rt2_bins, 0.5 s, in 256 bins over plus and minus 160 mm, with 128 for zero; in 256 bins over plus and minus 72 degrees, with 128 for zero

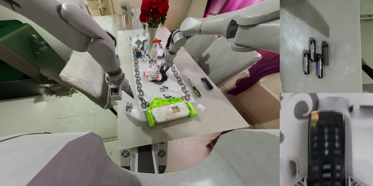R 653 -212 24, 21 2 -98, 6 -100 -1, 45. L 297 134 122, 1 1 -100, -8 100 1, 118. Base. Head 0 58. Camera 47 24 588, 52 0 -85, -1 -100 -1

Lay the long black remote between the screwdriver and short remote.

0 126 127 141 128 129 128 174 128 128 128 128 128 128 0 128 128 128 128 128
